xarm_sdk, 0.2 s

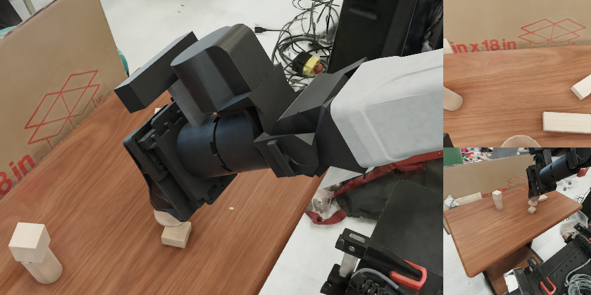R 541 -19 85, 77 -3 -64, -4 -100 0, 44. Camera 288 292 572, 36 -59 -72, -85 -52 0
arm.set_servo_cartesian([540.8, -19.5, 84.6, -179.7, -50.2, -2.4])
arm.set_gripper_position(509)

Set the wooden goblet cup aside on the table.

arm.set_servo_cartesian([546.0, -42.6, 116.8, -179.7, -53.2, -4.8])
arm.set_gripper_position(426)
